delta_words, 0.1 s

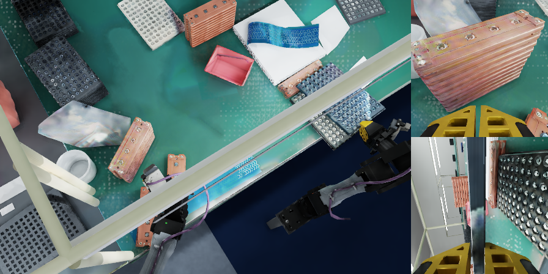R 528 1213 413, -55 23 80, 13 97 -19, 7. L -177 1192 238, -55 42 72, 80 2 60, 0. Camera 1349, 0 96 29, 100 0 0

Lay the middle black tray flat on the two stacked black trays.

R right 5 down 8 near 5 tipaway 1 tipleft 1 close 7 L right 0
